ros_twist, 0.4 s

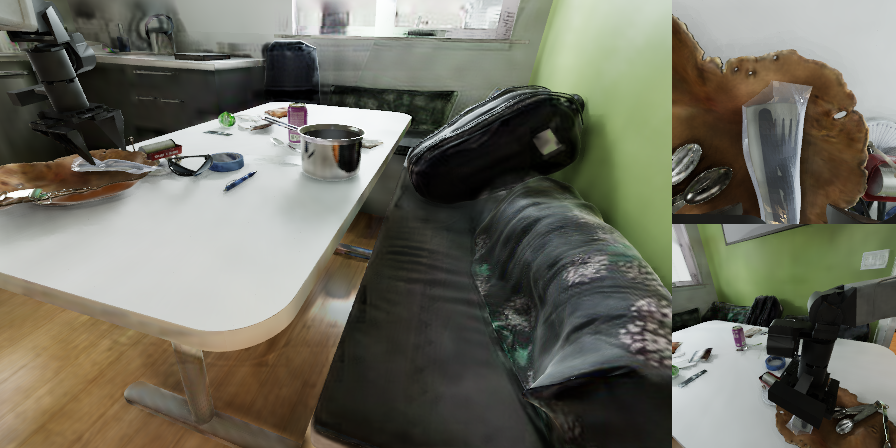R 398 302 77, 12 6 -99, 93 35 13, 74. Camera 190 -508 299, 68 55 -48, 65 -76 4

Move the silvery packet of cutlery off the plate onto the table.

twist: {linear: {x: -0.007, y: -0.011, z: -0.029}, angular: {x: -0.01, y: -0.02, z: 0.00}}
gripper: {position: 0.074}
